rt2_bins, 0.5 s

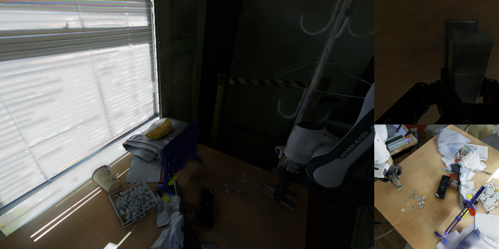R 352 -14 61, -2 0 -100, -2 100 0, 38. Camera 302 610 697, 58 -61 -53, -71 -70 4

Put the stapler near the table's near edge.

0 120 102 106 128 128 156 255
